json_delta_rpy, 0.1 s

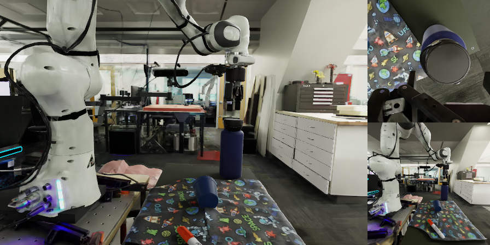R 483 298 269, 0 1 -100, 47 88 0, 88. Camera 343 -540 318, -7 99 -12, 100 7 2

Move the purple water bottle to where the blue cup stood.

{"arm": {"position": {"x": -0.5, "y": 1.6, "z": -7.5}}}
